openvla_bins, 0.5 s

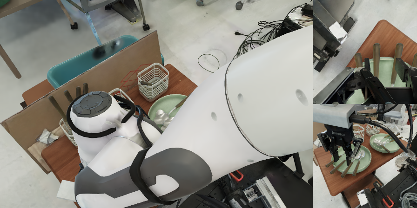R -123 238 691, -4 70 71, -98 -17 11, 46. Camera 822, 0 -55 -84

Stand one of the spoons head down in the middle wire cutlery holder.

124 154 149 126 127 126 88
